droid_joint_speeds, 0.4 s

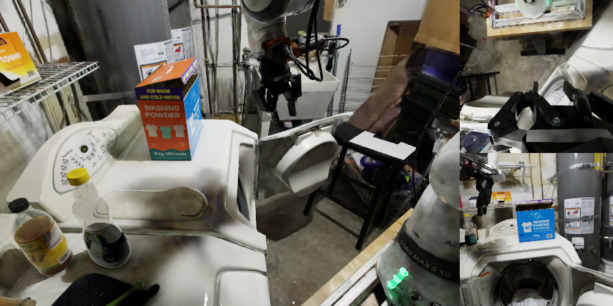R joints 2 -16 11 -131 -1 98 15, 370 75 245, -28 -13 -95, 2 99 -14, 50. Camera -36 505 505, 71 -45 -54, -55 -83 -2

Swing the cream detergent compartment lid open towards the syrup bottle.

[0.10, 0.21, 0.04, 0.08, 0.12, 0.28, -0.30, 0.40]
